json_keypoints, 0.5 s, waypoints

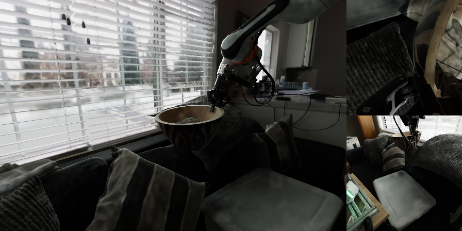R 623 -27 578, 19 29 -94, 41 84 35, 20. Camera 212 701 732, 67 -71 -21, -73 -68 -3
{"arm": {"points": [600.9, -62.7, 691.0, 615.1, -44.2, 571.6, 631.5, -10.5, 585.4]}}

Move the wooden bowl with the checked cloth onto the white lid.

{"arm": {"points": [523.9, -92.4, 671.1, 533.2, -58.8, 555.8, 538.2, -40.8, 563.2]}}
